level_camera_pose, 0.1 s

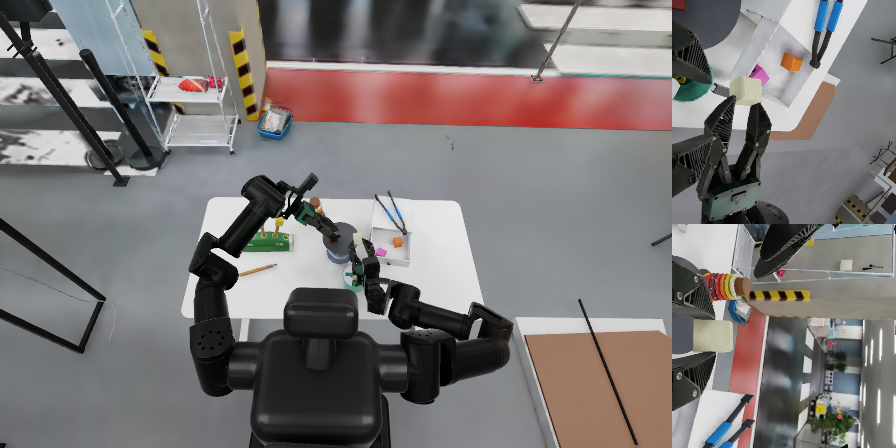R 106 1096 652, -17 19 97, 98 -5 18, 31. L 30 1053 659, 81 54 -24, 11 -53 -84, 49. Camera 1339, 2 83 55, 100 -2 0
R527774413483519597598495518031 L507763415581554476511447416049

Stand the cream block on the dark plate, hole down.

R524773411483514598598494518000 L507763415581554476511447416050
